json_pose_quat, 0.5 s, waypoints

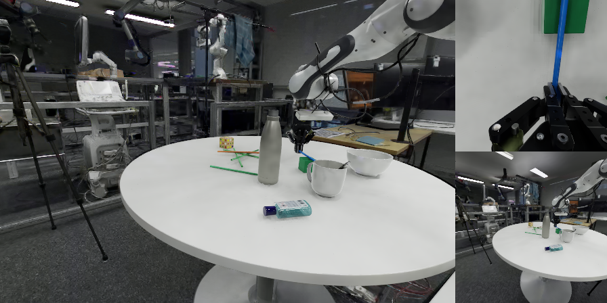R 736 -153 56, 0 0 -100, 42 91 0, 8. Camera 84 629 307, 81 -52 -26, -54 -84 3
{"arm": {"position": [0.736, -0.153, 0.056], "rotation": [0.001, -0.215, -0.977, -0.001], "gripper": 0.008}}

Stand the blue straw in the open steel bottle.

{"arm": {"position": [0.735, -0.153, 0.107], "rotation": [0.000, -0.212, -0.977, 0.001], "gripper": 0.007}}
